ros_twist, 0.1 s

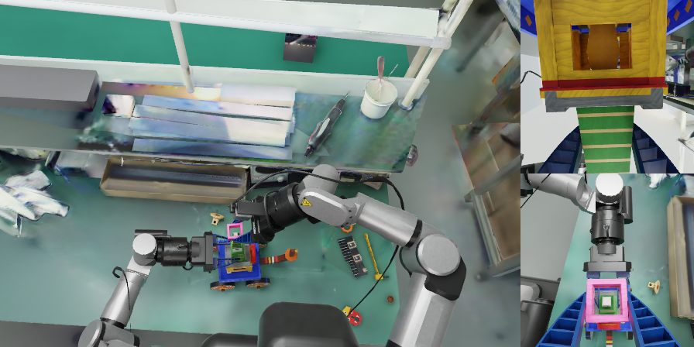R 353 113 418, -13 67 -73, 99 15 -3, 42. L 348 125 224, 13 -96 -26, 99 14 0, 45. Camera 57 56 1356, 45 1 -89, 6 -100 2

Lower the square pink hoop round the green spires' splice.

right_twist: {linear: {x: -0.003, y: -0.004, z: -0.078}, angular: {x: -0.01, y: 0.03, z: 0.00}}
right_gripper: {position: 0.028}
left_twist: {linear: {x: 0.000, y: 0.000, z: 0.000}, angular: {x: 0.00, y: 0.00, z: 0.00}}
left_gripper: {position: 0.036}
